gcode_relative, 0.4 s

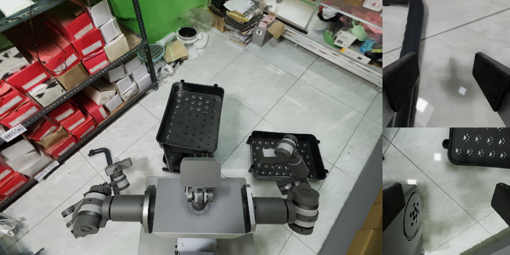R 298 -400 328, 1 2 -100, 4 -100 -2, 86. L 374 519 115, 51 30 -81, 46 -89 -4, 55. Camera -131 18 1430, 52 1 -86, 2 -100 0

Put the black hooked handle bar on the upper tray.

T2 G91 G1 X-23.2 Y64.4 Z-32.0 A1.9 B-7.9 C-3.1 S55.3
